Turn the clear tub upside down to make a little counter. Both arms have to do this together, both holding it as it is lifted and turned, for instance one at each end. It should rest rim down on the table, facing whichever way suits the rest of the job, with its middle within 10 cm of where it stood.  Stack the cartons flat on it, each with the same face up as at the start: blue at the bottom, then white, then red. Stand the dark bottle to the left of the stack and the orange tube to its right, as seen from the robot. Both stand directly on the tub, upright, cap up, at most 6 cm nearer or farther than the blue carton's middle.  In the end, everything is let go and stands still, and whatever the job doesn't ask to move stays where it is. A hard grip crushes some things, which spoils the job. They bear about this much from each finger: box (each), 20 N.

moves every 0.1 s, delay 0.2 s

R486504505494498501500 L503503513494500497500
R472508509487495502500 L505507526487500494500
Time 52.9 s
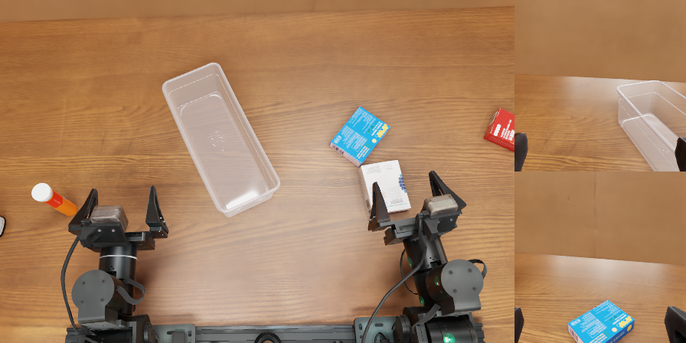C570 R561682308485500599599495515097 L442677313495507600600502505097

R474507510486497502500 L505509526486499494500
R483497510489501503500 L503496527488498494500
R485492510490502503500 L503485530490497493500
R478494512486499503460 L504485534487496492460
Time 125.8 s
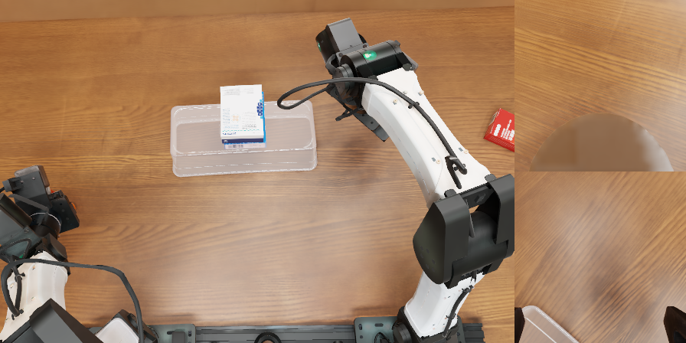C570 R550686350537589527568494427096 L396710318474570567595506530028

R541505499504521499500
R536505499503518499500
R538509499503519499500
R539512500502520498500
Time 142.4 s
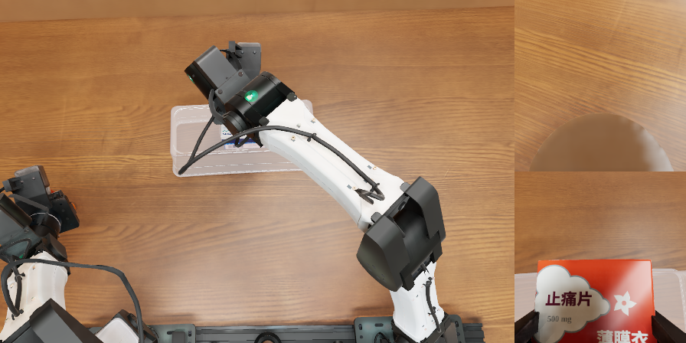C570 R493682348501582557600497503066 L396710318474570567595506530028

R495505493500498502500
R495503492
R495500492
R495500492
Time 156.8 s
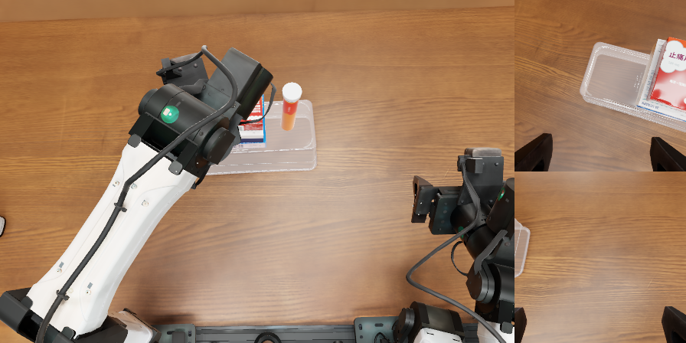C570 R575672304501565576600496503093 L471656329476586545596512527064

L478508489494505495500
L479509489494506495500
L476512489493507495500
L468512487493506495500
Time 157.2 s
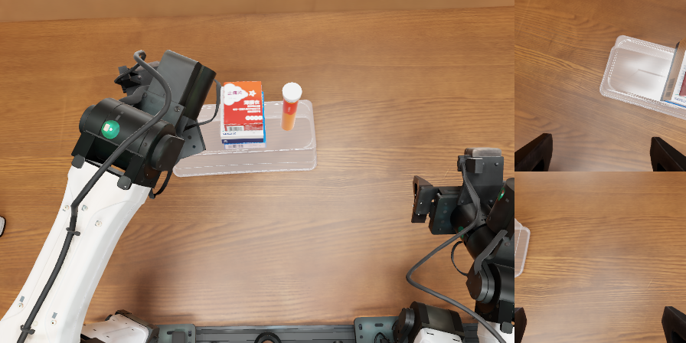C570 R575672304501565576600496503093 L460656325480588543596509527064

L480510490495507495500
L481510491496508495500
L477512491496508494500
L469511488496508493500
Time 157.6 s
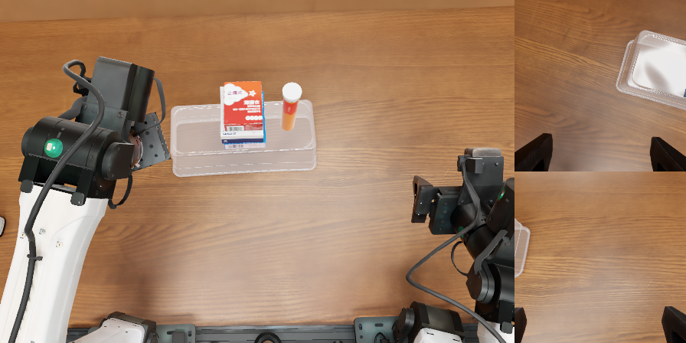C570 R575672304501565576600496503093 L448656321484590541597506525064

L482509491497508494500
L483509493498510494500
L479511493499509493500
L471512491500508493500
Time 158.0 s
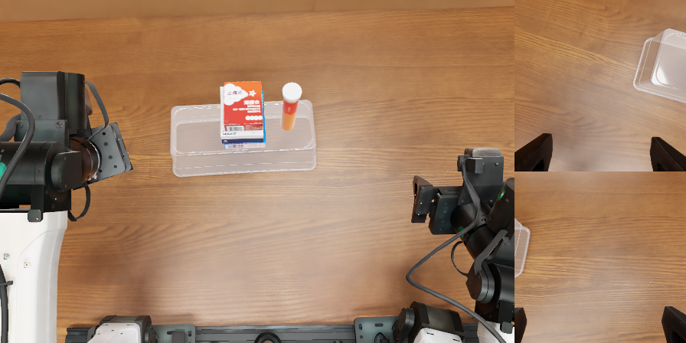C570 R575672304501565576600496503093 L437656317487591540597503525064

L484510494501510494500
L484509495502511493500
L479510495503510493500
L472510493504509493500
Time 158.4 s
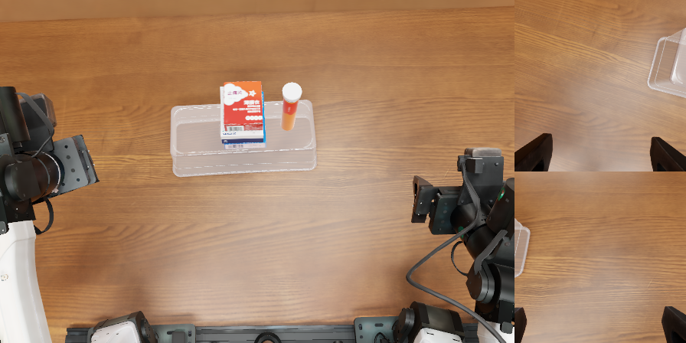C570 R575672304501565576600496503093 L426657314490590542597500524064

L484509497503510494500
L484509498505511494500
L478510497507510495500
L470512496508509495500
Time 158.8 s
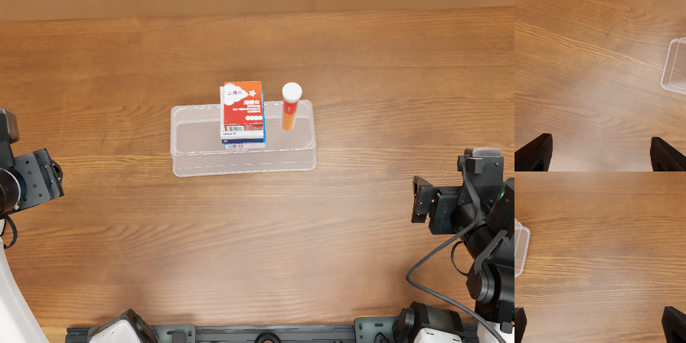C570 R575672304501565576600496503093 L415658310493589545597496523064

L481511500507510495500
L481513502507511495500
L476514501508510495500
L468515498509508495500
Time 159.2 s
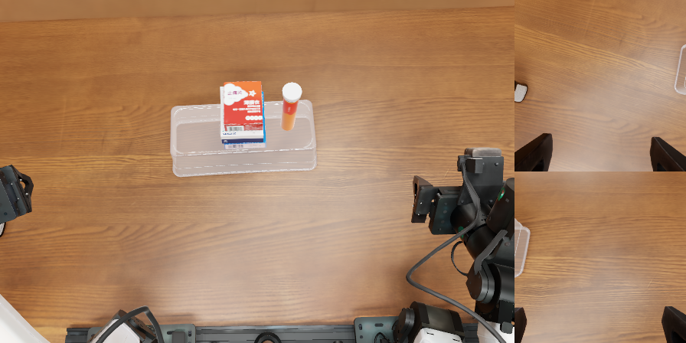C570 R575672304501565576600496503093 L404658306494586550598495521064

L478514501508508495500
L478514502510508497500
L474515501511507498500
L467518498512506498500
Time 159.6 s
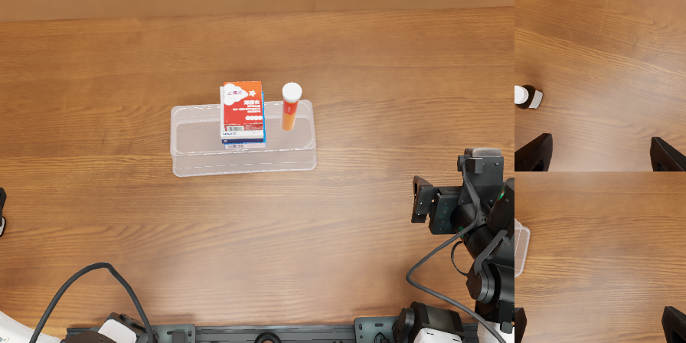C570 R575672304501565576600496503093 L394660303494583555598494519064

L478517501510507497500
L479519501510507498500
L476521500511506499500
L469526497512505498500
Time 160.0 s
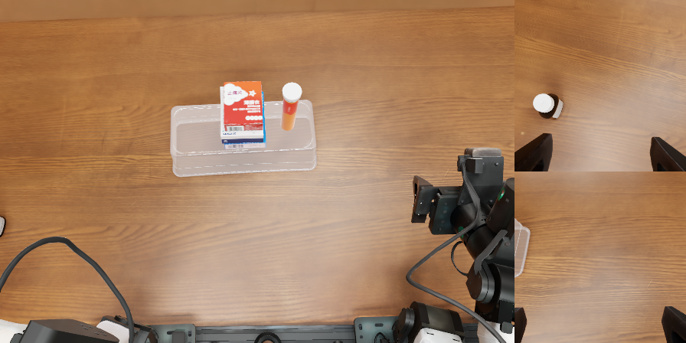C570 R575672304501565576600496503093 L383663300492578562598496517064

L480523500510505496500
L484527501511505498500
L484531502512504501500
L488532501510503499500
